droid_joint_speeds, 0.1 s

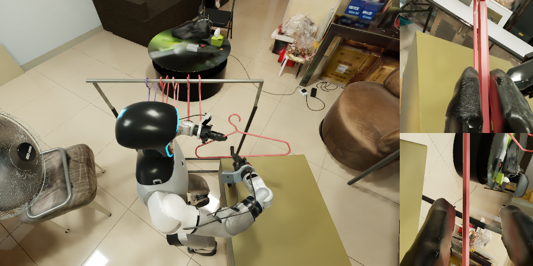R joints -59 -16 41 44 -60 -70 9, 271 85 865, -12 86 -50, -16 48 86, 34. L joints 25 9 36 -43 -44 46 -40, 237 169 908, 90 -44 -3, -38 -80 47, 7. Camera 73 -269 1584, 8 58 -81, 99 -14 0

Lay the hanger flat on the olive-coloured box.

[-0.18, 0.20, 0.13, 0.41, -0.29, 0.05, -0.42, 0.60, 0.00, 0.00, 0.00, 0.00, 0.00, 0.00, 0.00, 1.00]
